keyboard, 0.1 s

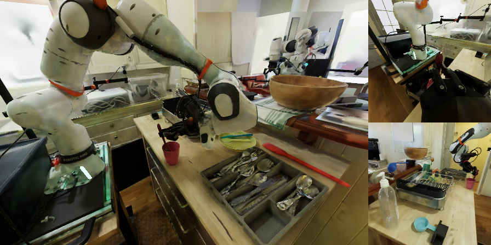R -101 277 483, -91 31 29, 31 2 95, 19. Camera 426, -2 44 90, 100 5 0

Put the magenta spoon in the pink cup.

> f3 x19
